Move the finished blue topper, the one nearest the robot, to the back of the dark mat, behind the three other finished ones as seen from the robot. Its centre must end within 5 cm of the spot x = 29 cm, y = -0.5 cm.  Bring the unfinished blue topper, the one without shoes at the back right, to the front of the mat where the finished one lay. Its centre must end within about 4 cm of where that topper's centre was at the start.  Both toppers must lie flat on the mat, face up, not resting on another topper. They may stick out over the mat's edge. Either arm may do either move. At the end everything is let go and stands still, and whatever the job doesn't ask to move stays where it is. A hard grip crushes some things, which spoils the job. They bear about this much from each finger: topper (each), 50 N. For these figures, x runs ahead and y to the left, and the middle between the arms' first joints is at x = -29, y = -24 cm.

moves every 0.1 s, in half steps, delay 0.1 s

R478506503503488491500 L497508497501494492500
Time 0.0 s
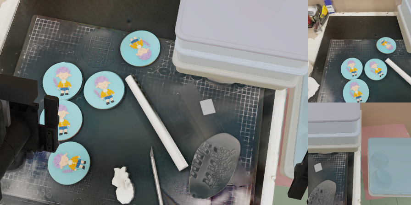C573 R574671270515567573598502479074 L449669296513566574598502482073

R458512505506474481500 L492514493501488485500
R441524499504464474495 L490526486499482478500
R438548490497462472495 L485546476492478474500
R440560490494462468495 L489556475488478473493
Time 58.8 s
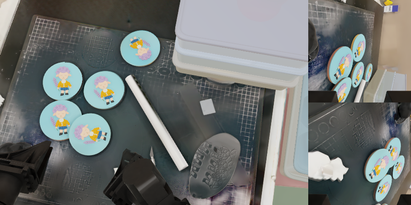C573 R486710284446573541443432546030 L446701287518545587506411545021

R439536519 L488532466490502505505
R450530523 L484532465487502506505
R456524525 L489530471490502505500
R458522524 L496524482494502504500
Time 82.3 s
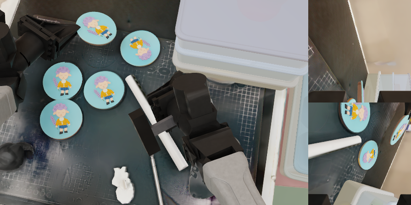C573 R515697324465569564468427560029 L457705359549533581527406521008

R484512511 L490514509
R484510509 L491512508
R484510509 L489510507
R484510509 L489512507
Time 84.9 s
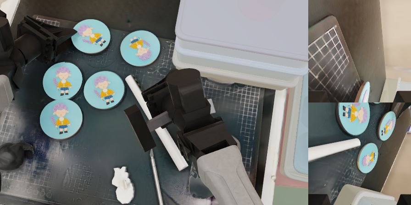C573 R513698325464569563467428561029 L452718360547550573530413540029

L483508494487492500500
L473504491491494501500
L466490489496494501500
L461478485
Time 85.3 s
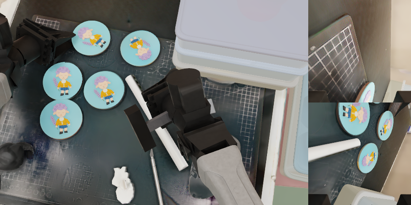C573 R513698325464569563467428561029 L450720358546555570529416546029

L467448485501498504500
L474420483501500509500
L482420492506502508500
L487424506515502507500
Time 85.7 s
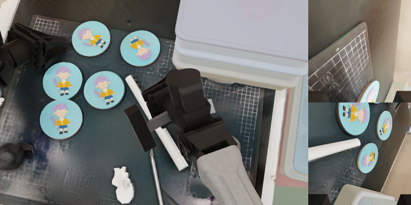C573 R513698325464569563467428561029 L446718355546559566529420552028

L493436508515500505500
L497448503511500504500
L497452501509500503500
L497454501509500503500
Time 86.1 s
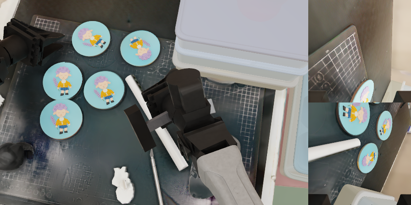C573 R513698325464569563467428561029 L445715356545558568530419549028

L497458501509500503500
L498474499506498502500
L499494497
L497512497
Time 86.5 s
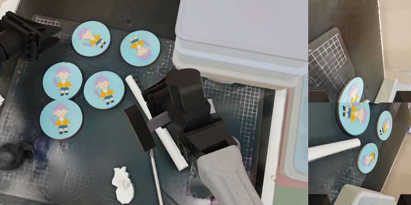C573 R513698325464569563467428561029 L445708356545555571531416545028

L497518495
L497518495
L499518496
L499512497
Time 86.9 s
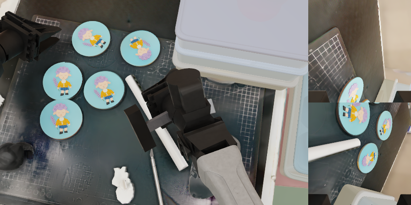C573 R513698325464569563467428561029 L445709356544555570531417546028

L500508500
L500508500
L500508500
L501508498
R496506505 L529502508499506502500
R492512510 L558498515501512504500
R494514513 L565494520503512505500
R491514514 L585488529504516506500
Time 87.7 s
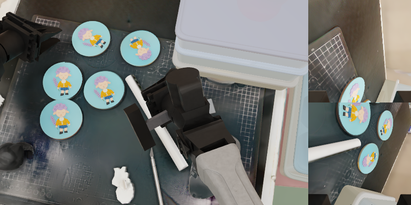C573 R513700326465570562467429562029 L447708357544556570533417545028

R490510516 L596494528504520506500
R490504516 L584500526502518507500
R488506517 L582504525502518507500
R487508519 L585502529504516508500
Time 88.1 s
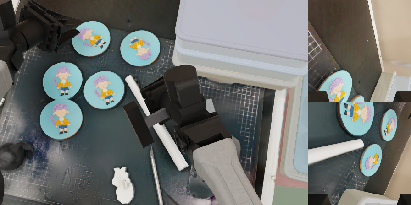C573 R512703328465571561467429562029 L460705360549556567538417541028

R488506517 L578502526506516508500
R486508516 L585500524506518508500
R484506518 L590500526504518508500
R484504516 L580502525504516508500
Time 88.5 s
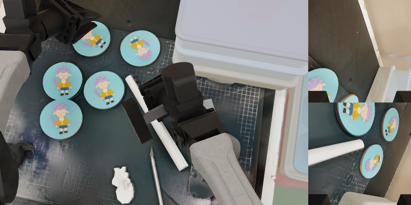C573 R511705331465571561467429562029 L471703364552556565543417536028

R484508518 L585506522506518508500
R482508517 L583508522505520510500
R482506515 L568510517504516508500
R480508515 L551526511502512507500
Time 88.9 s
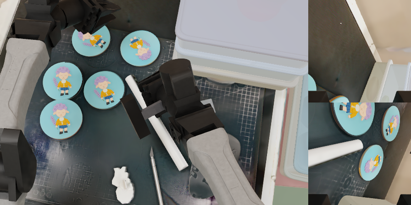C573 R511708333465571562467429563029 L482702368555556561549418531028

R479510518 L536540506497510508500
R478512520 L518548502494506506500
R479512518 L509550499492504506500
R480510515 L506544496492502504500
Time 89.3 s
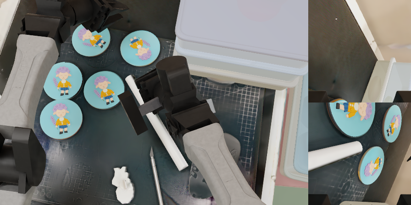C573 R509710336465571562467429562029 L484706368555559559551420533028

R484502509 L507530498
R485500508 L507528498
R484500509 L506532496495502503500
R484502509 L504538493493502502500
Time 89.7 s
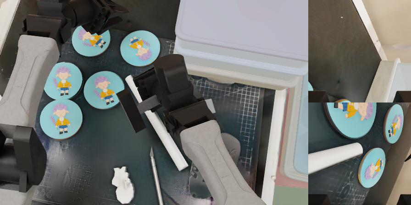C573 R508711338465570562467429562029 L484707368555560559551421533028

R484506509 L503544491492502504500
R483506507 L499548489491500503500
R485504506 L501544492492500504500
R486500504 L502532494
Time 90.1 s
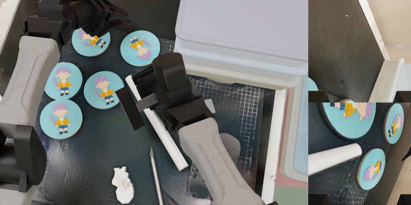C573 R507713339465571562467429562029 L483711367554562557551422536028

R487496502 L503522497
R489496503 L503520497
R489496501 L505516497
R489496501 L505514497
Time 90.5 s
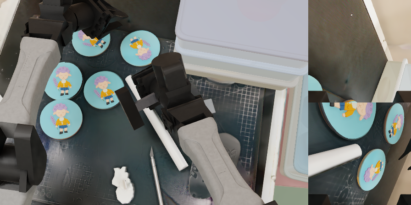C573 R507713339465570562467429562029 L483712367553562557552422536028

R489498501 L505514497
R493498502 L505514497
L505514497
L505514497
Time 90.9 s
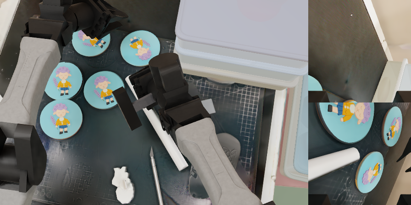C573 R506712339465570562467428561029 L483712367553562557552422536028

L503512499
L500510500
L502504501
hold
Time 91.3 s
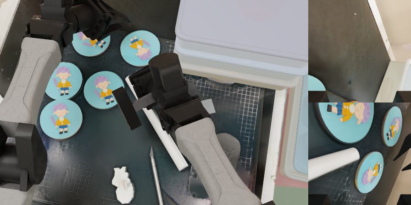C573 R506713339465570562467428561029 L483714367553563556552423537028

L499492502
L499492502
L499492502
L502492501
L501492503
L499492502
L499492502
L501492503
R494508511 L499498496501502498500
R489514521 L497504491
R490516516 L497508489
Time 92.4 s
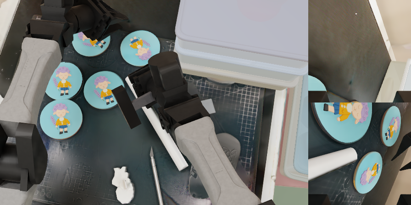C573 R505712342464568564467427560029 L483714367553562557552423536028

R490520509 L498512480
R491520508 L499502483
R492516506 L499492485
R494518500 L500484487
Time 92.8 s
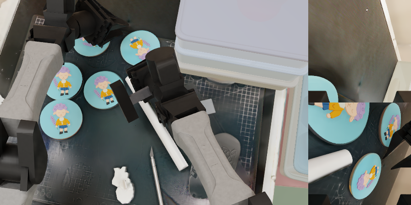C573 R504715345464568564468427560029 L483720366553564555553424538028

R494520498 L500484487
R495520496 L497490489
R496520494 L497494489
R496520494496500499500 L500498487
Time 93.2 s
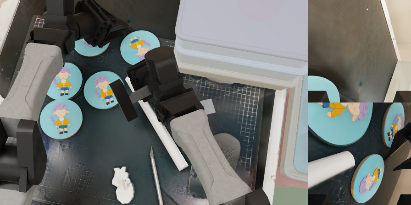C573 R504717345465569563467428561029 L483720366554563556552423536028

R494518494 L498502487
R493514496 L498502487
R493510496 L498502487
R493504496 L498502487
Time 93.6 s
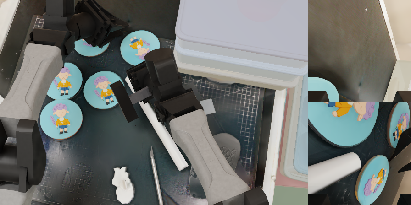C573 R504719345465570563467428562029 L483720366554562557552422535028

R493502496 L498502487
R493502496 L498502487
R493502496 L498502487
R495502496 L499500491
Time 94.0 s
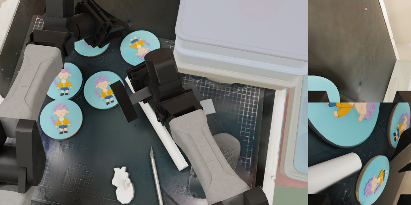C573 R504719345465570563467428562029 L483720365554562557552422535028

R495502496 L498502493
R499502497 L499500496
L499500496
hold
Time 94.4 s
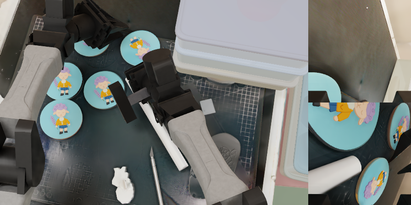C573 R503719344465570563467428561029 L483720364554562556552422536028

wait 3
R501506498 L500504500
R501510498498500499500 L500508500
R501510498 L500508500
R501512498 L500510500
R501512498 L500510500
R501512498 L500510500
R501510498 L500510500
R501510498 L500510500
R501510498 L500510500
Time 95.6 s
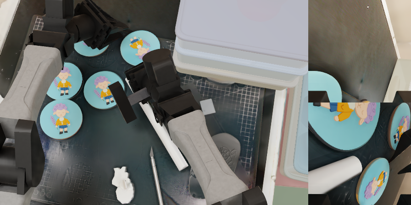C573 R503720344465570562467428561029 L483720364554562556552422536028

R501510498 L500510500
R501510498 L500510500
R501510498 L500510500
R501510498 L500510500
R501510498 L500510500
R501508498 L500508500
R501508498 L500508500
R501508498 L498508499
R501508498 L498508499
R503506499 L498500499502498501500
R501506498 L498490499
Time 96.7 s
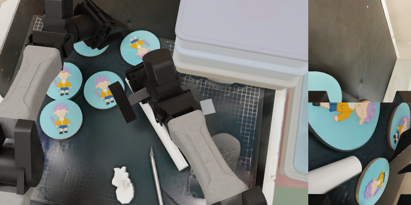C573 R503720345465570563467428561029 L483720364556561556551422535028

R501506498498502499500 L498490499
R501504498 L499490497498498499500
L502492494499500497500
R500502500 L506492489497504497500
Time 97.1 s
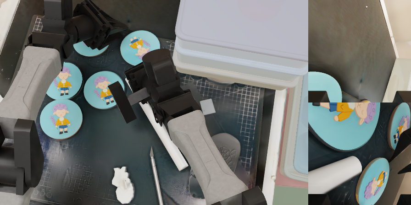C573 R503720345465570563467428561029 L483720364556561557551421534028

L507492485496506494500
L510492482494508492500
R501500498 L516492478495510490500
L519490475494512487500
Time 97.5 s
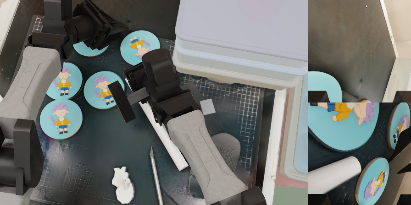C573 R503720345465570563468428561029 L483720364557560556551421534028

L517492474494512487500
L520490473493512489500
L519490475493510489500
L520490477494510492500
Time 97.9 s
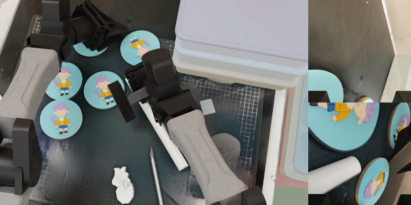C573 R503720345465570563468428562029 L483720363560559554549420533028

L520490479494508492500
L519490481496508494500
L516490482496508494500
L516490482496508494500
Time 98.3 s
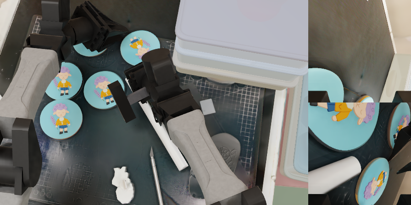C573 R503720345465570563467428562029 L483720362561559553549419533028

L516490484496506494500
L514490490499504497500
L512490496
L509492499
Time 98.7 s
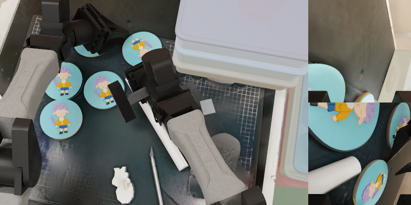C573 R503720345465570563467428562029 L484720360563559551548419534027

L506492500
L506492502
L503492505
L503492505
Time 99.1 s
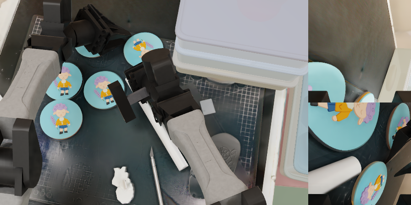C573 R503720345465570563467428562029 L485720359563559550548419534027

L503492505
L501492504
L501492504
L501492504
L501492504
L501492504
L501492504
